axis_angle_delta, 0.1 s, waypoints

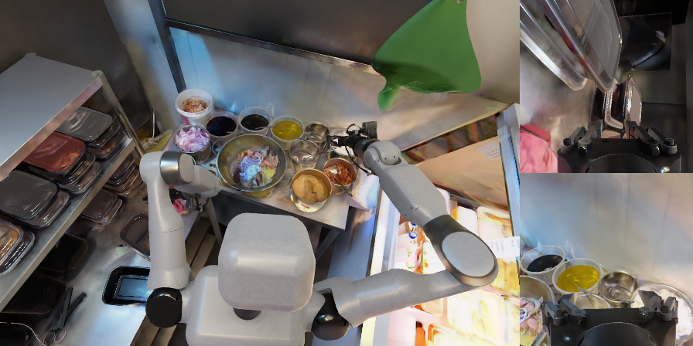R 654 -308 314, 78 25 -58, 29 -96 -1, 88. L 398 465 112, -12 93 -35, -4 35 94, 31. Camera -89 -17 1141, 54 1 -84, 6 -100 2

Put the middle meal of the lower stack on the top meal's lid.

left position: 1.6 5.2 -0.1; rotation: 0.93 0.13 0.35 2.7; gripper: 3.2
